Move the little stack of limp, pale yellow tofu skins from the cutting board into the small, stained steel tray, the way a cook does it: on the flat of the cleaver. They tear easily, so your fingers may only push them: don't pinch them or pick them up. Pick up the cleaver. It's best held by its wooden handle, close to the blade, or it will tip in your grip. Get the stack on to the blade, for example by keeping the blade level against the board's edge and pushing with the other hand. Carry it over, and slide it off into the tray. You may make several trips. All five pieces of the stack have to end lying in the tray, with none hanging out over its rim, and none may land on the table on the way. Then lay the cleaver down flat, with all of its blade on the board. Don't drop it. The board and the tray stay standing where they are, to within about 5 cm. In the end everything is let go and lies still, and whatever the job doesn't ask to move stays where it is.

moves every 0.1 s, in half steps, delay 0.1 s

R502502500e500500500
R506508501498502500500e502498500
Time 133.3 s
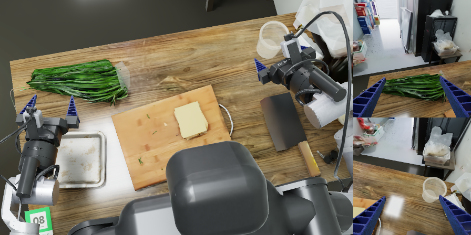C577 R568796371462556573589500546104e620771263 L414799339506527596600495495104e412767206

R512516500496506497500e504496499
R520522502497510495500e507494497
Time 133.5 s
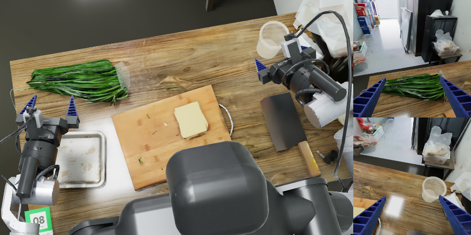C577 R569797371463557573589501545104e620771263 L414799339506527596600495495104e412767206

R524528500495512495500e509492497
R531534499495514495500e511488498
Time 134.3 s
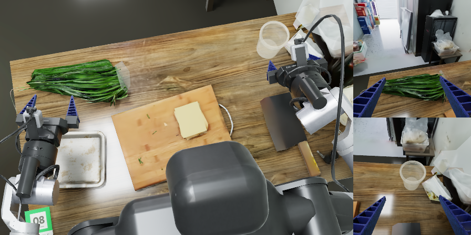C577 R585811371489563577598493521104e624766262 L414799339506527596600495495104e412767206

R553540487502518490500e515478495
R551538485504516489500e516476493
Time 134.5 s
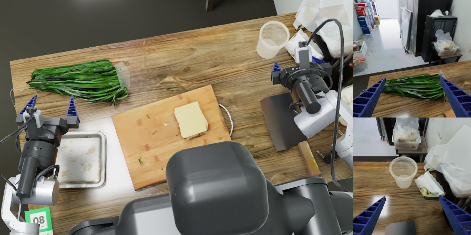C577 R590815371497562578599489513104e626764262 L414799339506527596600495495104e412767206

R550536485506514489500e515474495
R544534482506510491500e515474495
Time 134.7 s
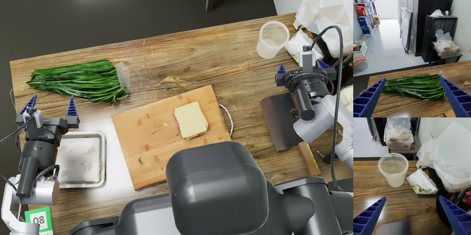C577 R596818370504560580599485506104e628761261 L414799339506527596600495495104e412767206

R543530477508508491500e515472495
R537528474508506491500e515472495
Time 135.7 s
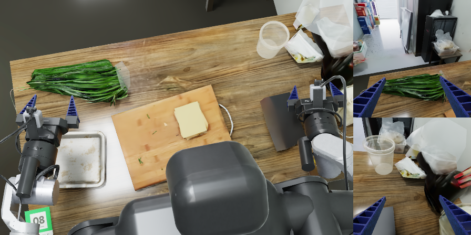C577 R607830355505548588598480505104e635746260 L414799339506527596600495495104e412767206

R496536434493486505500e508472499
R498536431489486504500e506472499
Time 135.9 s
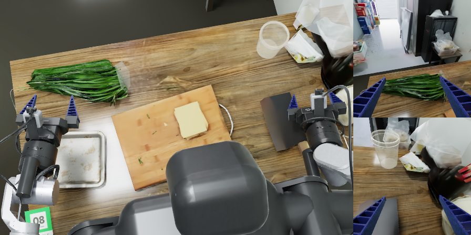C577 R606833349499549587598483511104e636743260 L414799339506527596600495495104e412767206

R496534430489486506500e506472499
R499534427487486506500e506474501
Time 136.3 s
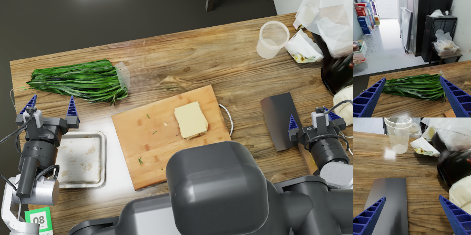C577 R605839334487555582597490522104e637738260 L414799339506527596600495495104e412767206

R500526431485490505500e504478501
R502522435485490503500e502480502
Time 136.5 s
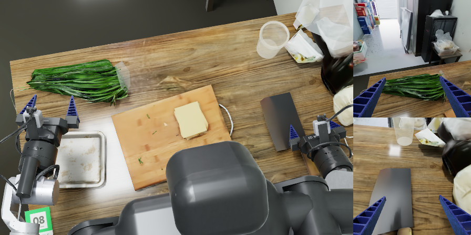C577 R604842327483559579596494526104e637735260 L414799339506527596600495495104e412767206

R504518442487492504500e502482502
R505516448487494504500e502486500
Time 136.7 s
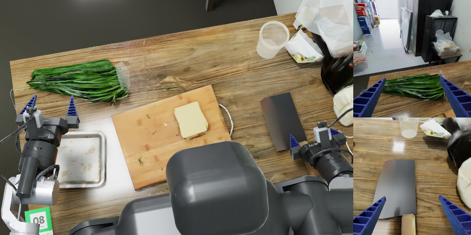C577 R604844321479562575596497529104e637734260 L414799339506527596600495495104e412767206

R506514456489496502500e502488500
R506508469492498501500e500492500
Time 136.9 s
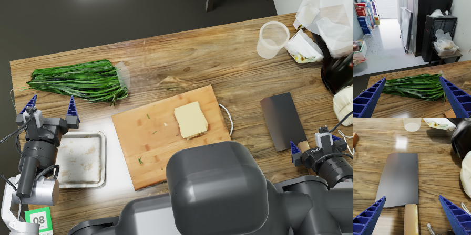C577 R604846316476565572595500531104e637732260 L414799339506527596600495495104e412767206

R503504482e500494500
R499502494e500498500
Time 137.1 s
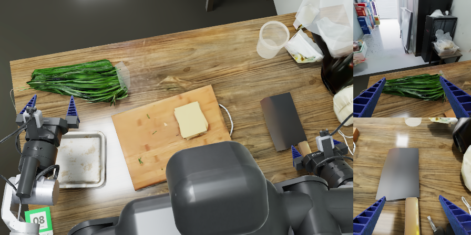C577 R605846314476567570595501532104e637731260 L414799339506527596600495495104e412767206

hold
hold
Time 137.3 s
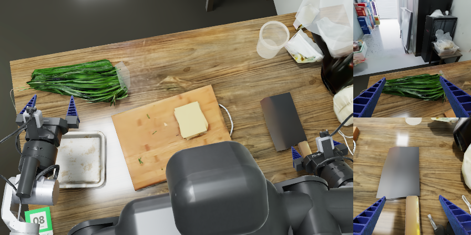C577 R605847313476567570595501532104e637731260 L414799339506527596600495495104e412767206

hold
hold
R501516496500500498460
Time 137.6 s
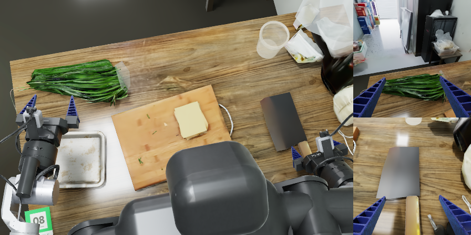C577 R605847313476567570595501532104e637732260 L414799339506527596600495495104e412767206

R501534494501500494460
R503524494499500496460
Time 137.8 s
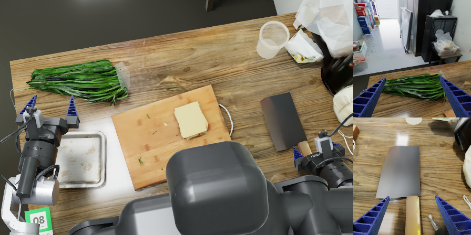C577 R604849313477567570595499532080e637733259 L414799339506527596600495495104e412767206

R502520498498500498476
R504526499500500498488
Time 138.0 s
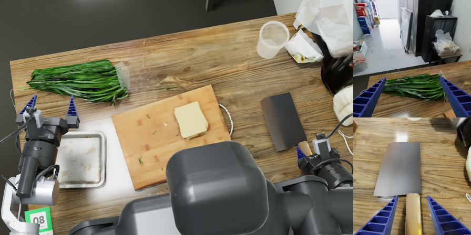C577 R604851312477568570595498532053e637736258 L414799339506527596600495495104e412767206

R503528496
R502516498
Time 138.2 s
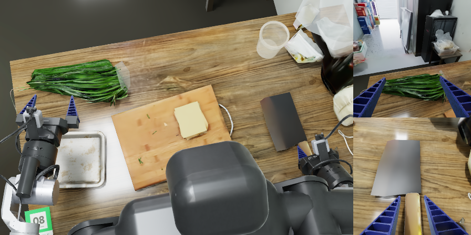C577 R605854312478567570595498532046e637738257 L414799339506527596600495495104e412767206

R502512500
R500514500498500498500
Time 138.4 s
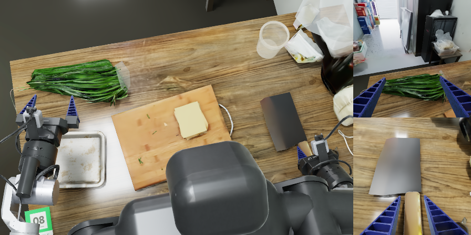C577 R605855312478567570595498532046e636740257 L414799339506527596600495495104e412767206

R500514500
R500512502
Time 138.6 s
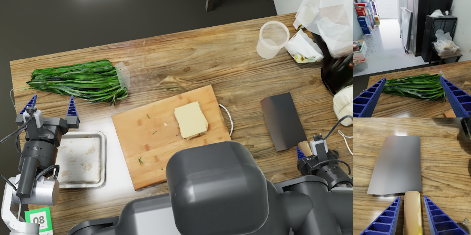C577 R605856312478568570595497532046e636741257 L414799339506527596600495495104e412767206

R502514500
R502514500
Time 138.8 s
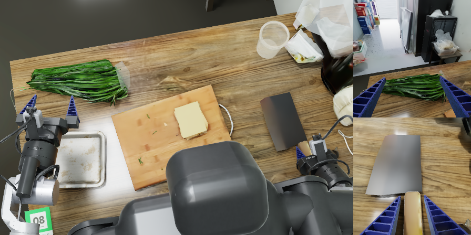C577 R605858313479568570595497532046e636742257 L414799339506527596600495495104e412767206

R502510500
R502504500
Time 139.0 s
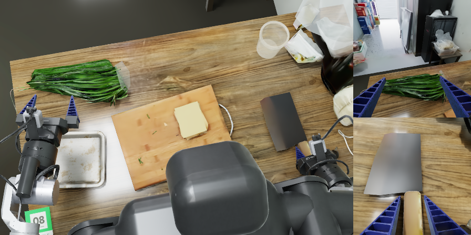C577 R605859313479568570595497532046e635743256 L414799339506527596600495495104e412767206

hold
hold
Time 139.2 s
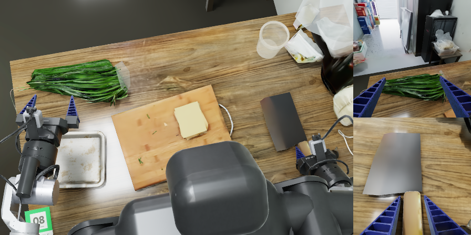C577 R605859313479568570595497532046e635744256 L414799339506527596600495495104e412767206

hold
R500504498500500500494
R500504498500500500494
R500502498500500500460
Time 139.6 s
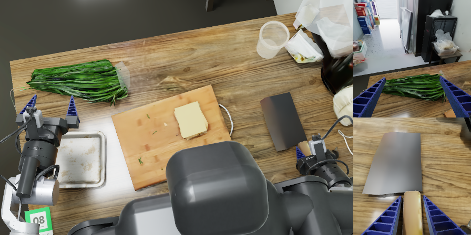C577 R605859313479568570595497532042e635744256 L414799339506527596600495495104e412767206

R500500500500500500460
R500500500500500500470
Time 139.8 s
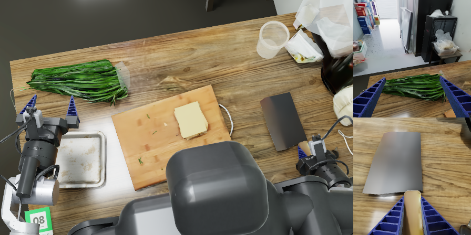C577 R605859312479568570595497532030e635744256 L414799339506527596600495495104e412767206

R500500500500500500470
R500500500500500500470
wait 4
R496492501 L527516497495510505490
R491484504 L552532493490520508490
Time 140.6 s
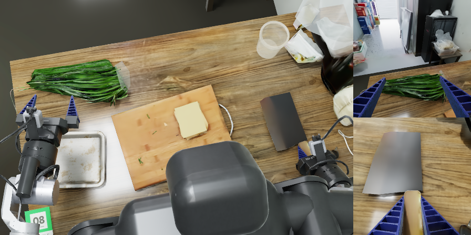C577 R605859312479568570595497532031e635744256 L415800338507527596600496494102e412767206

R489480506 L554532493490520508494
R479478515 L554532495490520508489
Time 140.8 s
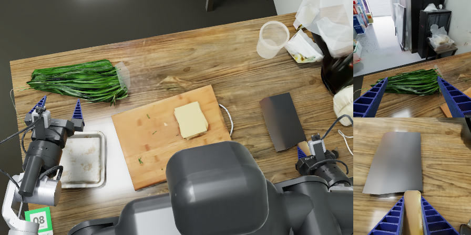C577 R604858312479569569595497532031e636743257 L420803338513531594599499487094e409764207

R468478519504498501490 L560536495488524510489
R466478520 L554532493488522508494
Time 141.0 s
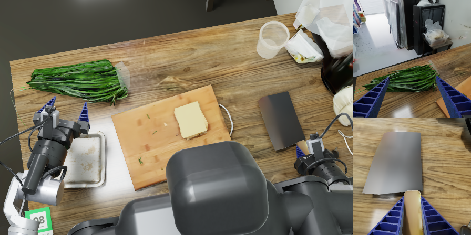C577 R602857313479569569595497532031e636742257 L426807337519535592598502479087e407762209

R466484522 L552532493488520508489
R461488525 L558536494488522510489
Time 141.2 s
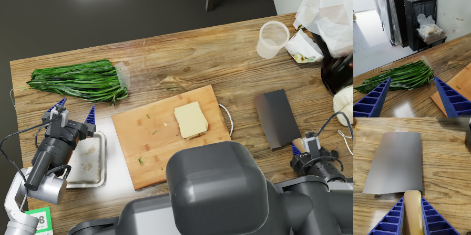C577 R598855314478568570594497533031e636742258 L432810336525540588596503472082e404760213

R459490523504498501490 L554532495490520508494
R460492521 L552532493490520508489
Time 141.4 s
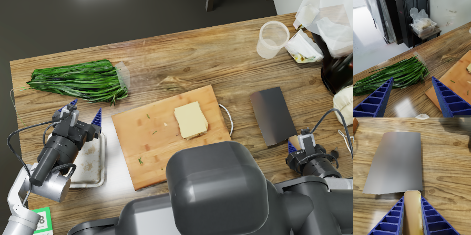C577 R595854317478568570594497533031e636743258 L438814336530544585593505464074e402759216

R458496521504500503490 L558538492488522510489
R460494521 L552532495490520508494
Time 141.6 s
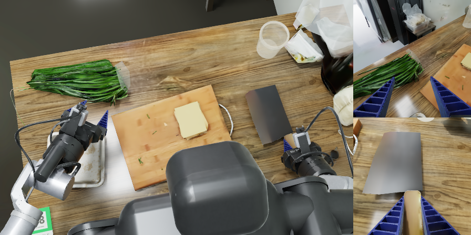C577 R591854318478568570594496533031e635745259 L444817335535548580590507457066e401759219

R462496520 L552530495490520508488
R459496523504498501490 L556536492488524510489
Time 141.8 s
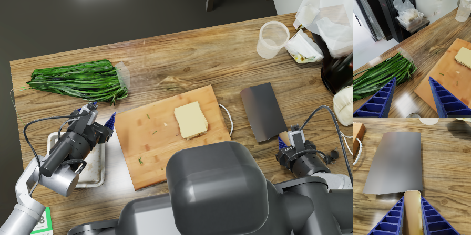C577 R587854320477567571594497533031e634747260 L449821334539552576586508450061e400759224

R459494523 L552532493490522508494
R462496520 L550532495490520510489
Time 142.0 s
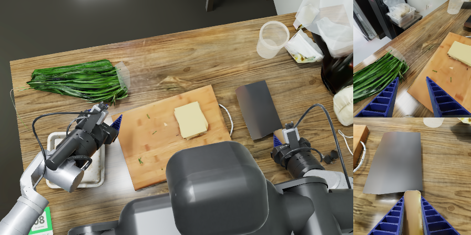C577 R583854322477566571594497534031e634749260 L455824334544557570581508443053e400759228

R458496521 L558536494488522510489
R458494521504498501490 L554530495490520508494
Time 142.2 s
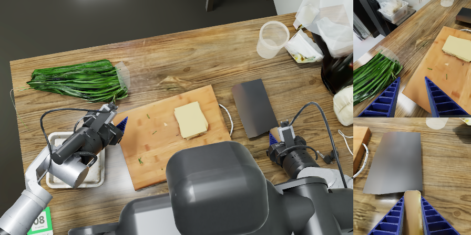C577 R580854323477566571594496534031e633751261 L461828333546561564576509436046e400760233

R460496521 L552532495490520508489
R460500521 L558536494488522510489
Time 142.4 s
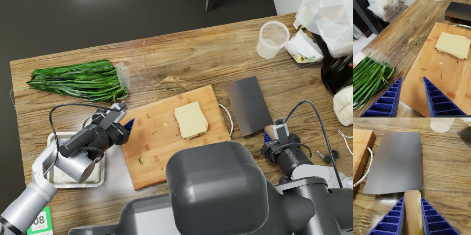C577 R576854325476566572594496535031e631754263 L466831332549565558571509430040e401762238

R462498522 L552530495490520508494
R467506516504498501490 L552530495490520508489
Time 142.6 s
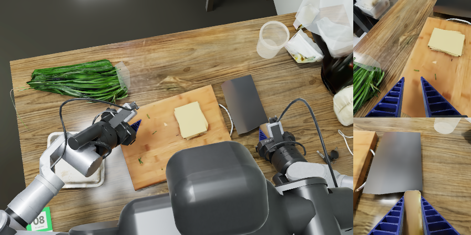C577 R572855327476566572594496535031e630757264 L472835331551569551565508425033e403764243

R469516513 L556536492488522510489
R478518510 L554530495490520508494
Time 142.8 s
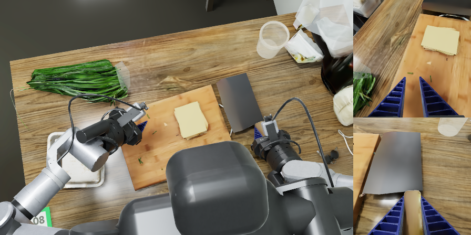C577 R568856328475565572593496535031e628759264 L477838330552573545559507420025e406766248

R490508510 L552532495490520508488
R499500506 L552534493490522508489
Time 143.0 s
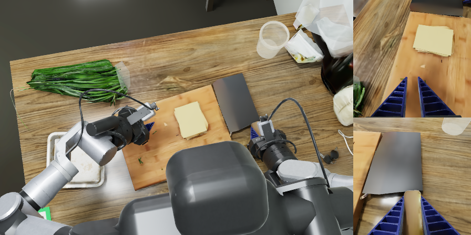C577 R566858329475565572593496536031e627762265 L483842330553576538553506415019e409768253

R501498504 L548530494490518508494
R499498504 L527518499493510505500
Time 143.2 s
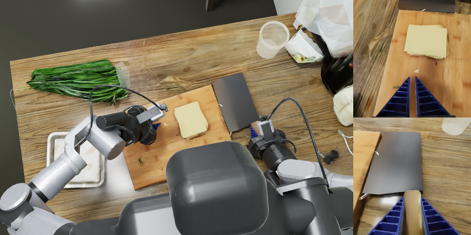C577 R566858329475565572593496536031e627762265 L489845329553579531546504411012e412770258

R499498504 L522514500495510503489
R500498502 L523518498495510505490
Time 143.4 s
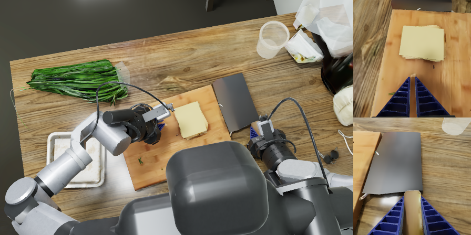C577 R566858329475565572593496536031e627762265 L491847329553580527542503409006e415771262

L525516496495510505500
L519512497497508504500
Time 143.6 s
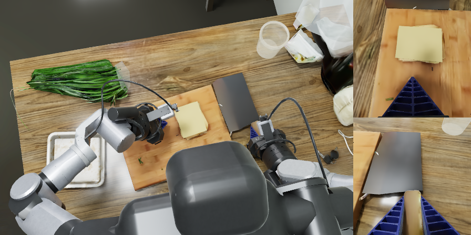C577 R566858329475565572593496536031e627762265 L494849328553582524539502408000e417772264

L514510499497506504500
L513508498497504504500
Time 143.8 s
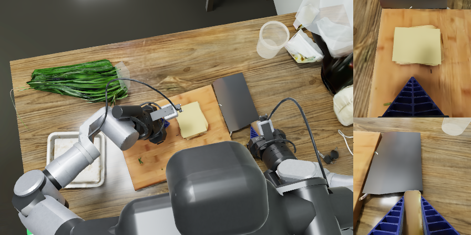C577 R566858329475565572593496536031e627762265 L496850328552582522536501407000e419772266

L512506500498504502500
L511508498498504502500
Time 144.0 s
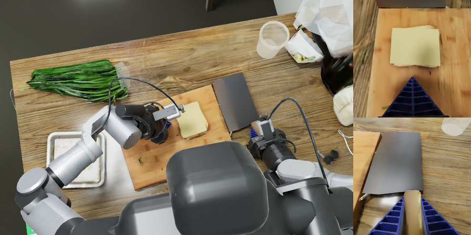C577 R566858329475565572593496536031e627762265 L497850328552583520535501406000e420772267

L511508498498504502500
L511508498498506502500
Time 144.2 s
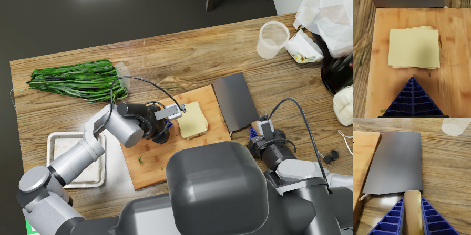C577 R566858329475564572593496536031e627762265 L498851328552583519534500406000e421773268

L506504499
hold
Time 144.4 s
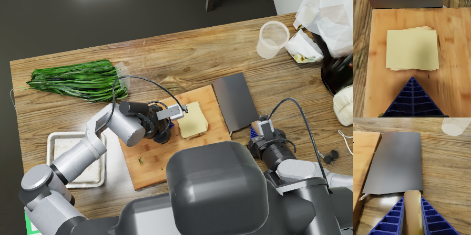C577 R566858329475564572593496536031e627762265 L499852328552584517532500405000e422773269

hold
hold
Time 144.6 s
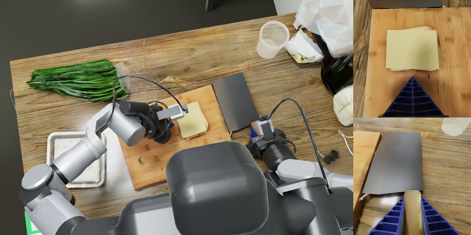C577 R566858329475564572593496536031e627762265 L499852328552584517532500405000e423773269

L502506498
L503510494
L503512492
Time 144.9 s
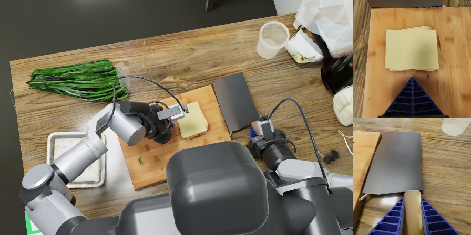C577 R566858329475564572593496536031e627762265 L499852327552584517532500405000e423773269

L503512494
L502510498
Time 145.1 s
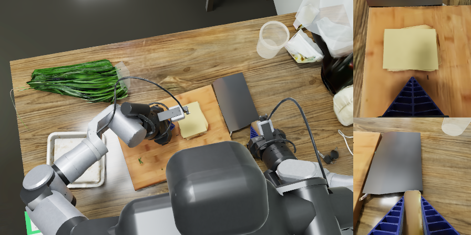C577 R566858329475564572593496536031e627762265 L500853327552584517532500405000e423773269

L500508500
L500508498
